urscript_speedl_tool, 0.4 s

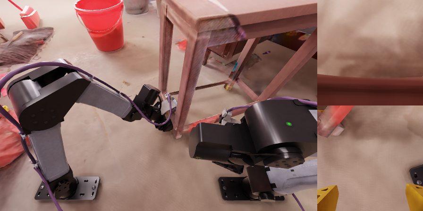R 153 409 159, -4 94 34, 92 17 -37, 70. L 55 538 366, 73 65 21, 30 -3 -95, 69. Camera 563, 0 77 63, 100 0 0

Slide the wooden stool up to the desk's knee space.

speedl(in_tool([0.000, 0.000, 0.000, 0.00, 0.00, 0.00]), a=5) # right
rq_move(63) # right
speedl(in_tool([0.006, 0.003, 0.005, 0.01, 0.03, -0.01]), a=5) # left
rq_move(63) # left
